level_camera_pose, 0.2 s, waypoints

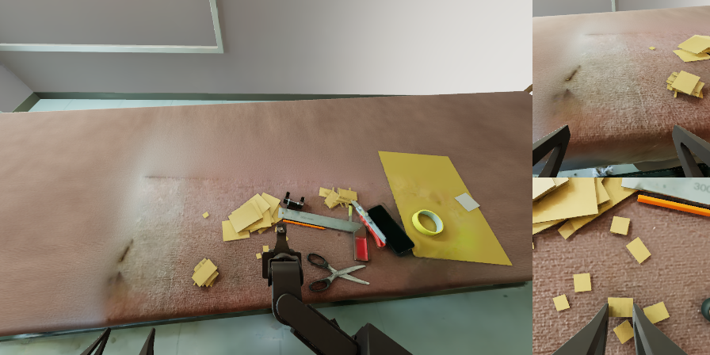R 50 631 128, 1 91 42, 100 -2 0, 23. L -308 582 -53, 0 35 94, 100 3 -1, 99. Camera 658, 1 84 55, 100 -1 0
R512658282501591542600498500023 L423645237500535594600503499099

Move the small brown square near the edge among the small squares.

R511659282500591542600499501018
